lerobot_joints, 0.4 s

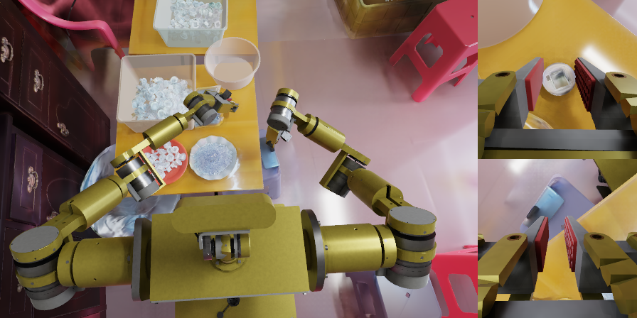R joints -54 94 -146 96 31 -117 16, 427 -182 113, 1 0 -100, -77 63 0, 16. L joints -133 -114 147 -32 -21 43 -7, 653 -32 22, 40 -39 -83, -71 -71 0, 32. Camera -41 -17 1286, 33 -2 -94, -6 -100 0
{"right_j1.pos": -54.5, "right_j2.pos": 93.9, "right_j3.pos": -146.4, "right_j4.pos": 96.4, "right_j5.pos": 30.5, "right_j6.pos": -116.8, "right_j7.pos": 16.3, "right_grip.pos": 20, "left_j1.pos": -133.4, "left_j2.pos": -113.5, "left_j3.pos": 147.0, "left_j4.pos": -32.2, "left_j5.pos": -21.1, "left_j6.pos": 42.5, "left_j7.pos": -7.4, "left_grip.pos": 38}

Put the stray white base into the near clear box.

{"right_j1.pos": -54.5, "right_j2.pos": 93.9, "right_j3.pos": -146.4, "right_j4.pos": 96.4, "right_j5.pos": 30.5, "right_j6.pos": -116.8, "right_j7.pos": 16.3, "right_grip.pos": 22, "left_j1.pos": -133.0, "left_j2.pos": -112.4, "left_j3.pos": 147.3, "left_j4.pos": -35.2, "left_j5.pos": -20.7, "left_j6.pos": 44.3, "left_j7.pos": -8.2, "left_grip.pos": 33}
